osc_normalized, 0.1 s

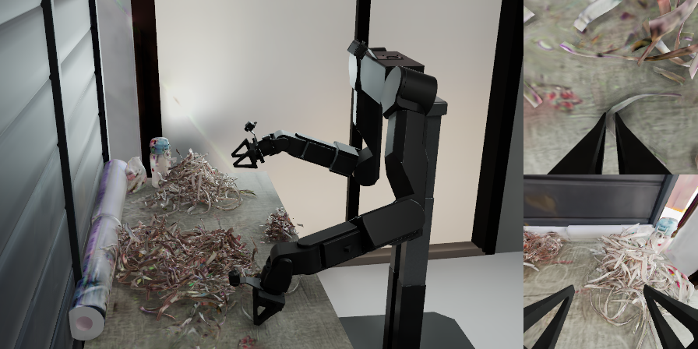R 442 -230 168, 93 -1 -37, 0 -100 1, 99. L 443 512 16, 34 -4 -94, -7 -100 2, 12. Camera 572 1780 848, -10 -93 -34, -99 11 0

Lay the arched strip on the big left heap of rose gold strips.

[0.000, 0.000, 0.000, 0.000, 0.000, 0.000, -0.98, 0.024, -0.027, 0.145, -0.011, 0.000, -0.017, 1.00]
